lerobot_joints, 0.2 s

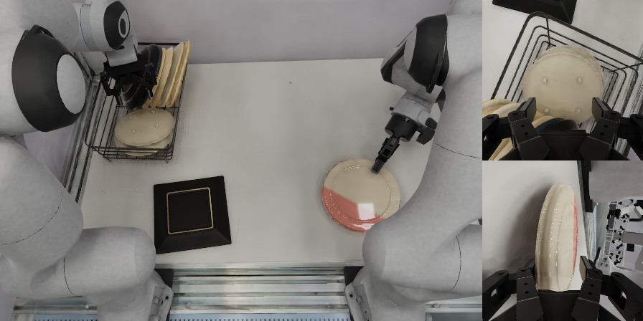R joints -5 38 -13 -117 22 89 45, 319 -336 52, -73 54 -43, -36 23 90, 48. L joints 5 8 -3 -125 2 120 115, 488 324 181, -23 1 -97, -34 94 9, 69. Camera -154 5 973, 48 3 -87, -1 -100 -4
{"right_j1.pos": -5.2, "right_j2.pos": 38.3, "right_j3.pos": -12.8, "right_j4.pos": -117.5, "right_j5.pos": 22.2, "right_j6.pos": 89.4, "right_j7.pos": 45.1, "right_grip.pos": 57, "left_j1.pos": 4.9, "left_j2.pos": 8.1, "left_j3.pos": -2.7, "left_j4.pos": -125.3, "left_j5.pos": 1.7, "left_j6.pos": 119.9, "left_j7.pos": 115.5, "left_grip.pos": 81}

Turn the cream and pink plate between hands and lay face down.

{"right_j1.pos": -4.5, "right_j2.pos": 37.9, "right_j3.pos": -13.2, "right_j4.pos": -119.1, "right_j5.pos": 20.2, "right_j6.pos": 93.0, "right_j7.pos": 43.7, "right_grip.pos": 57, "left_j1.pos": 5.1, "left_j2.pos": 9.0, "left_j3.pos": -2.6, "left_j4.pos": -124.6, "left_j5.pos": 1.9, "left_j6.pos": 119.9, "left_j7.pos": 115.7, "left_grip.pos": 81}
